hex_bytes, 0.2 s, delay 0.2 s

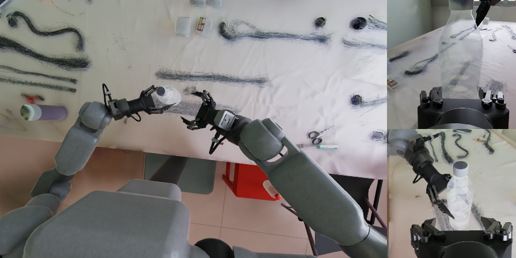R -68 642 33, -65 70 28, 41 1 91, 89. L -142 739 78, 85 42 30, 33 0 -94, 68. Camera 927, -7 99 -8, 100 7 0

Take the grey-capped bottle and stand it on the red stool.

85C8177B68337F97F90007FB7FD7FD800800800B26
